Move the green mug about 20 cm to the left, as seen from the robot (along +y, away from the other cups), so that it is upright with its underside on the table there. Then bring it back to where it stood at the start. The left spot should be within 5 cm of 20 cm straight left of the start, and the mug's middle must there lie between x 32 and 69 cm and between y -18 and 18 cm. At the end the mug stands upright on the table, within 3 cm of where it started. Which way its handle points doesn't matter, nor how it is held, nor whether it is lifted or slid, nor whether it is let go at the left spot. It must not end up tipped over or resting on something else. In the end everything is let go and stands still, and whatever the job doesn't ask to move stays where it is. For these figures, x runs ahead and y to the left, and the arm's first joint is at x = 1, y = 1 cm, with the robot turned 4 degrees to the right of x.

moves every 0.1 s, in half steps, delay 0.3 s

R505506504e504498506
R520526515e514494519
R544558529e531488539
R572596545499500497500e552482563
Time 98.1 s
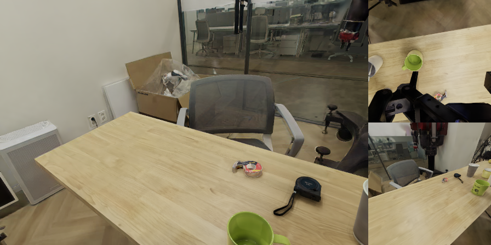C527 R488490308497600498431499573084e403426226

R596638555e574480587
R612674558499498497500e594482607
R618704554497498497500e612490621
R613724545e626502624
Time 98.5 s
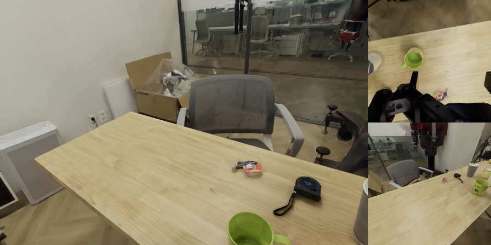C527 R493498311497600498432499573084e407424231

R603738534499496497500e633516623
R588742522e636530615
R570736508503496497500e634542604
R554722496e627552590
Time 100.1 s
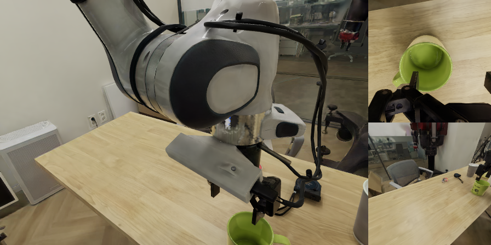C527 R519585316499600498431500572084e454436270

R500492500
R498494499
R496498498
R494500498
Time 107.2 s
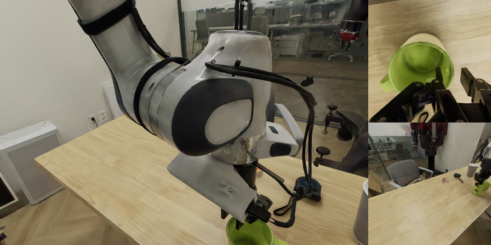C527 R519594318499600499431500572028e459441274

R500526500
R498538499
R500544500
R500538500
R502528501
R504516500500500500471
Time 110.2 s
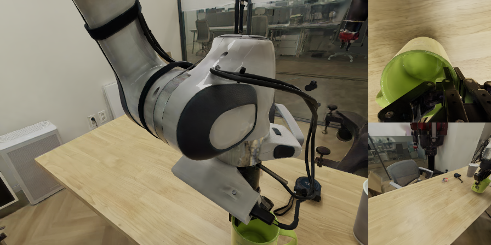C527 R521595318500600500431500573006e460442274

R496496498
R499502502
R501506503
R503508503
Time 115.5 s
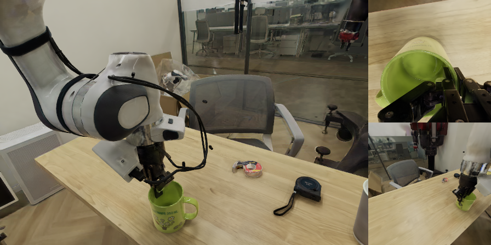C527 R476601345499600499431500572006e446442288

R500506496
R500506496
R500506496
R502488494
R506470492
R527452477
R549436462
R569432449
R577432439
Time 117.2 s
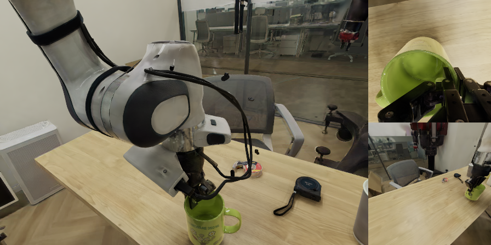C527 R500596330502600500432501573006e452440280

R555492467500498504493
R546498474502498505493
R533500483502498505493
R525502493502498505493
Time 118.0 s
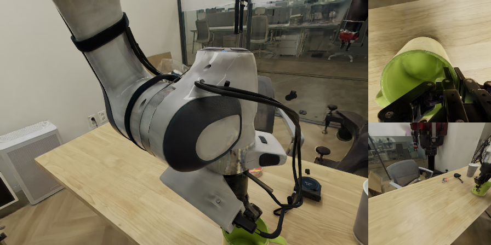C527 R516599317501600499432502573006e460443275

R509492510
R507498509
R503504508
R503504508
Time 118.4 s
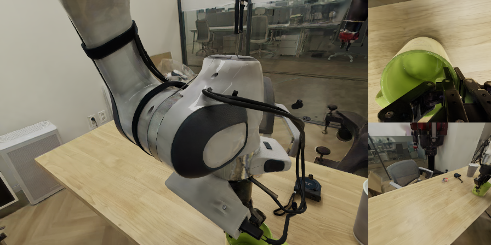C527 R518601316501600498431502573006e462444276

R503504508
R503504508
R503504508
R503504508
R501504507
R500504506
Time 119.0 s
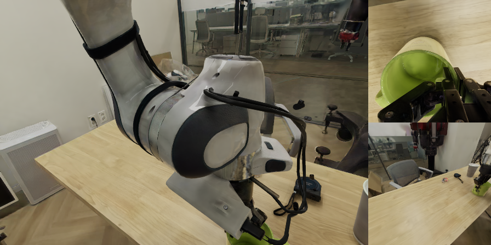C527 R518601316501600498431502573006e462445276

R496506505
R496506505
R496504505
R496504505
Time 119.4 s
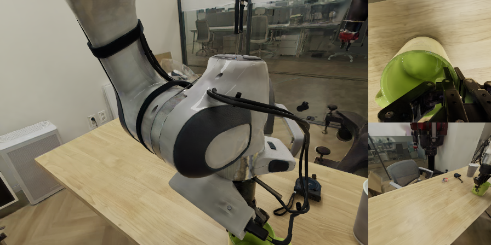C527 R519601317500600500431501573006e463445276

R496504505
R496504505
R496504505
R496504505501498503531
R496502505501498503531
R496500505499498502530
R497492503500500500522
R497462503500500500514
R497438503501500498506
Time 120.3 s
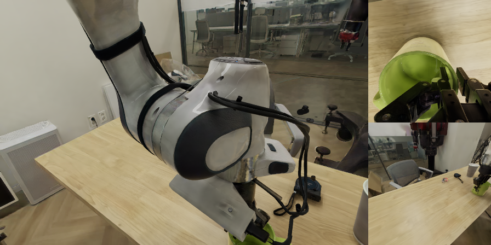C527 R519602317500600500431500572015e463445276

R496400500500500500540
R491364496500500500540
R484348491499500502540
R478342486497500503536
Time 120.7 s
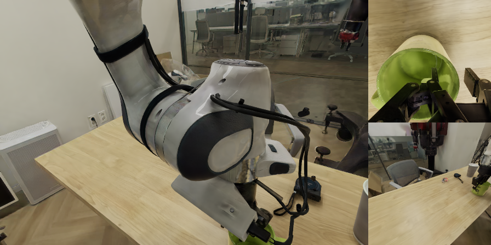C527 R520602318500600500430500572039e463445276

R469368481497502503528
R464394478496502505520
R462430476496502505512
R464454476496502505500
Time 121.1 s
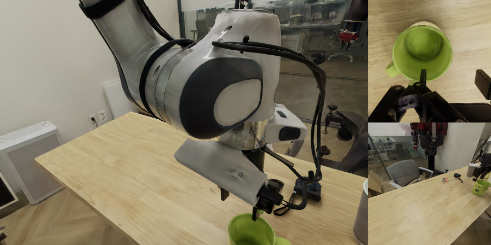C527 R523586320502600502430500572068e457439271

R465468479496500505500
R469474481496500505500
R471474481
R476472486
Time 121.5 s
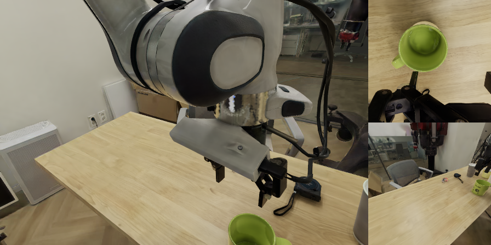C527 R522578320502600501430500572084e452434268

R484472491
R493478495
R498488499
hold
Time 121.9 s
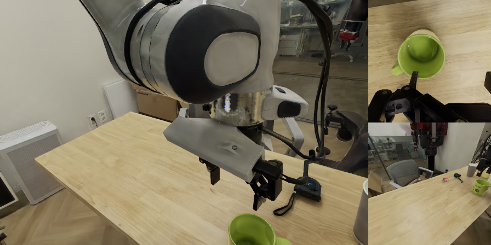C527 R520578318499600500430500572084e450433267

R503506503
R503508503
R505508504
R505508504
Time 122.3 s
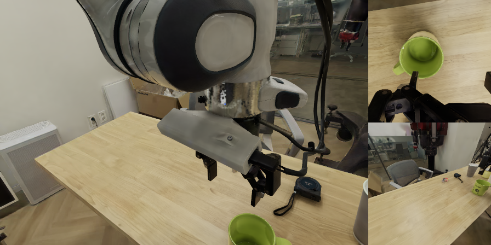C527 R518574317500600500430500572084e447431265

R505508504
R505506504
R507506505
R507504505
R508502506
R508500506
R507500505
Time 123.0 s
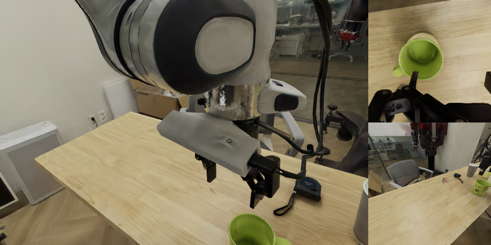C527 R518575317499600499430500572084e447432265

R503500503
hold
hold
hold
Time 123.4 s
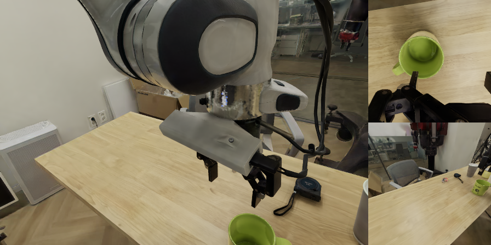C527 R519575317499600500430500572084e448432265

hold
hold
hold
hold
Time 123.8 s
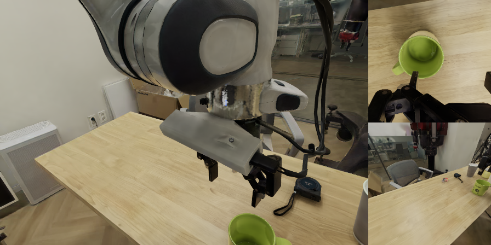C527 R519575317499600500430500572084e448432266

hold
hold
hold
hold
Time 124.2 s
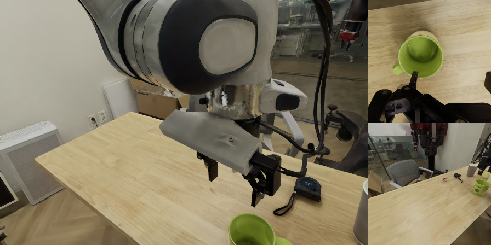C527 R519575318499600500430500572084e448432266

hold
hold
hold
hold
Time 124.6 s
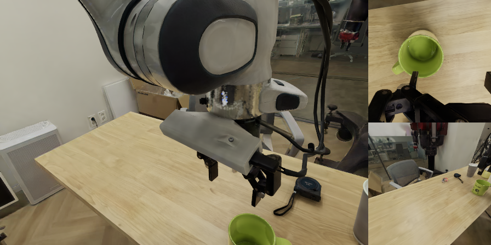C527 R519575318500600500430500572084e448432266

done
